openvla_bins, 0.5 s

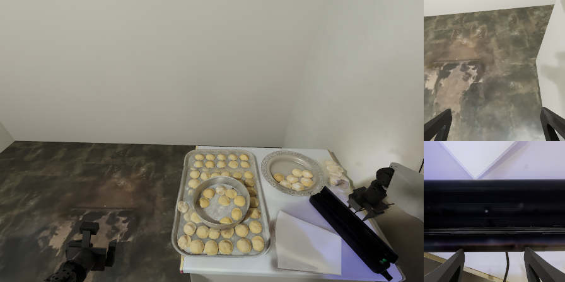R 578 285 830, -14 80 59, -38 -59 71, 58. L -364 332 683, -8 -5 100, 99 11 9, 89. Base. Head 0 40. Camera 838, 1 -77 -64

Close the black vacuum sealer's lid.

115 133 127 128 125 130 167 128 128 128 128 128 128 252 128 128 128 128 128
